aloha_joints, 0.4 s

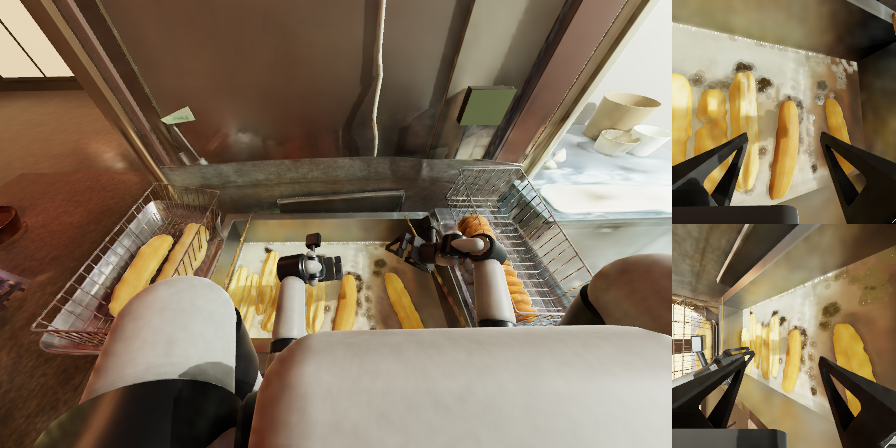R joints 17 6 12 -119 45 78 -3, 481 -123 257, 48 58 -66, -1 -74 -67, 90. L joints 23 1 -4 -118 6 66 -7, 471 96 185, 49 -31 -81, -6 -94 33, 88. Torso joints 720. Base. Camera 63 63 841, 68 0 -73, -1 -100 -2
[0.403, 0.016, -0.067, -2.052, 0.113, 1.153, -0.120, 0.98, 0.302, 0.098, 0.209, -2.072, 0.781, 1.354, -0.047, 1.00, 0.720, 0.000, 0.000, 0.000]

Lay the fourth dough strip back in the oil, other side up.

[0.385, 0.014, 0.082, -2.198, 0.213, 1.296, -0.188, 1.00, 0.302, 0.098, 0.209, -2.072, 0.781, 1.354, -0.047, 1.00, 0.720, 0.000, 0.000, 0.000]
